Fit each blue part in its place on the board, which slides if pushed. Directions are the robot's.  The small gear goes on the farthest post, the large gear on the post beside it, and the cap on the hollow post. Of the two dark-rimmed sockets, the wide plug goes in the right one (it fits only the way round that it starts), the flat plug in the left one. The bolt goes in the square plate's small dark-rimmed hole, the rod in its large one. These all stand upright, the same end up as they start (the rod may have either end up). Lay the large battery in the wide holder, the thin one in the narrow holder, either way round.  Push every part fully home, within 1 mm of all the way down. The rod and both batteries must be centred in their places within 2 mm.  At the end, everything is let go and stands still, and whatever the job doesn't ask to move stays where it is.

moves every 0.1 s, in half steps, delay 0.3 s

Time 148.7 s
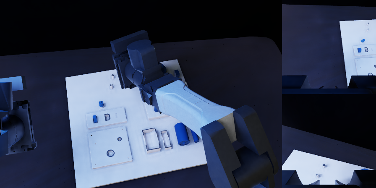C555 R490680395460547578589500546031 L436660329490578562599500517023

R548504530502508500500
R526528514496504499500
R508552499490500496500
R503556494490498496500
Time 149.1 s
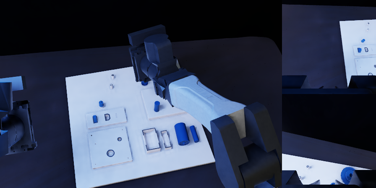C555 R501679401466547582592499539031 L436660329490578562599500517023

R503568492488498496500
R504570490486498496500
R504570488486498496500
R502570486486498496500
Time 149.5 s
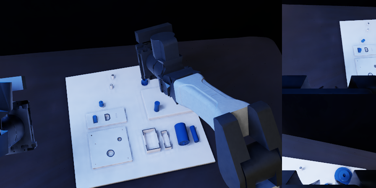C555 R504681402468547582593499537031 L436660329490578562599500517023

R503566484486498496500
R503562484486498496500
R503564484488498496500
R503566484488498496500
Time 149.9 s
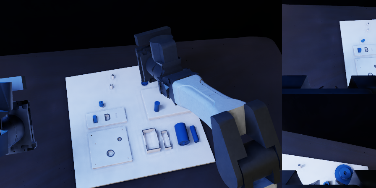C555 R504684402469549581593499537031 L436660329490578562599500517023

R502566486488498496500
R502566486490498496500
R502562486490498496500
R502556486492498499500
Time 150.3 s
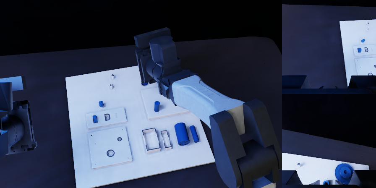C555 R504686402469550581593499537031 L436660329490578562599500517023

R502552486492498499500
R502552488492498499500
R500548488492498499500
R500548488494498499500
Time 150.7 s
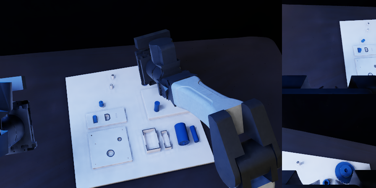C555 R504688402469552580593499537031 L436660329490578562599500517023

R500542490494498499500
R499526496
R495502503
R495486505
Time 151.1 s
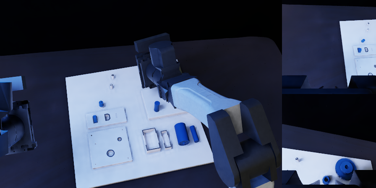C555 R505692400470554578593499537031 L436660329490578562599500517023

R495484505506498503500
R497488504
R498490502
R500492500
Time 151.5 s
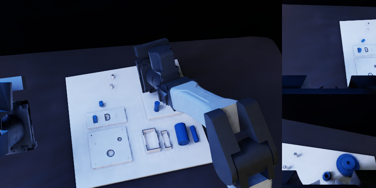C555 R505695400469555577593499537031 L436660329490578562599500517023

R500492500
R502492500
R500494500
R500494500
R497502506
R496510512
R496512514
R493516517
R491522521
R490524523
R492518523
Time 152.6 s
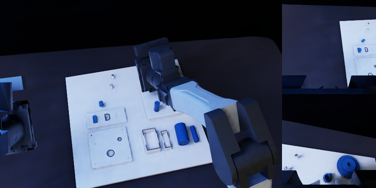C555 R504695400468555578593500538031 L436660329490578562599500517023

R492514523
R490510523
R491506521
R493504519
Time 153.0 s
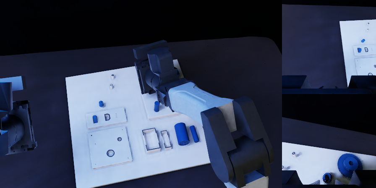C555 R504699401469556577593500538031 L436660329490578562599500517023

R495502519
R493502517
R493502517
R493502517
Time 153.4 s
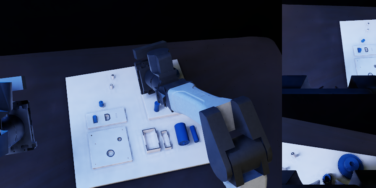C555 R504700401469556577593500538031 L436660329490578562599500517023

R496502514
R499502506
hold
hold
R500500502500500500470
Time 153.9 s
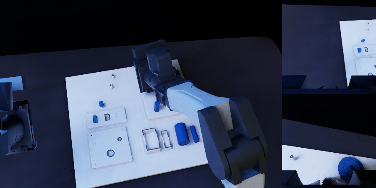C555 R503700403468555578593500538031 L436660329490578562599500517023

R500500500500500500470
R500500500500500500484
R500504498498500500489
R500506498498500500489
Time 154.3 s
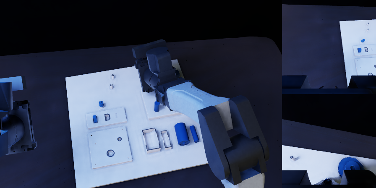C555 R503700404468554578592500538015 L436660329490578562599500517023

R500504498498500500489
R500502498
hold
hold
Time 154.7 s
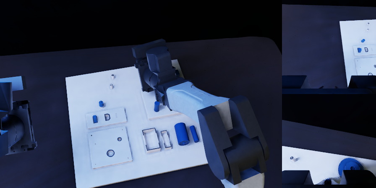C555 R503700404468554578592500538013 L436660329490578562599500517023

hold
R497454506506500503490
R494408513512500504490
R469394515513498506490
R449388514515494506490
R431406511515490506490
R413434500511488506490
